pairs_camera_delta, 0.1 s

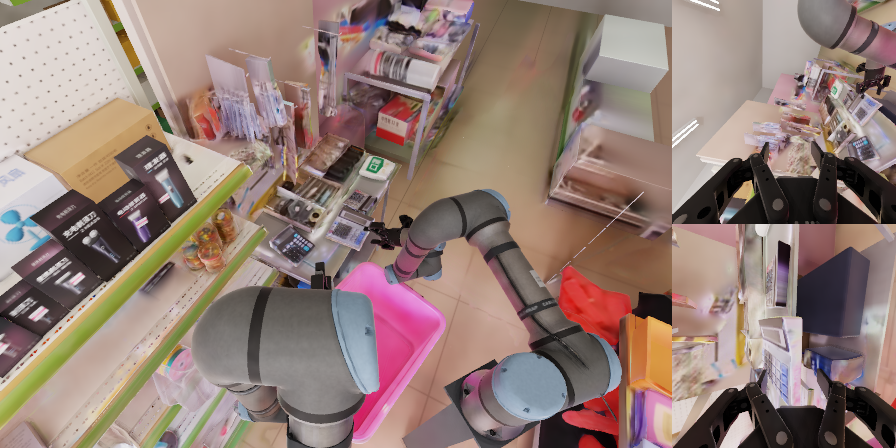R 137 47 1431, -77 -3 63, 44 69 57, 77. L -29 114 803, -4 -80 60, 19 58 79, 68. Camera 1186, 0 -61 -79

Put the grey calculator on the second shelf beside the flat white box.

R: position x=-17 y=-5 z=+8 rotation rx=-0.1 ry=+0.1 rz=-0.1 grip=-1 | L: position x=+0 y=+0 z=+0 grip=-1
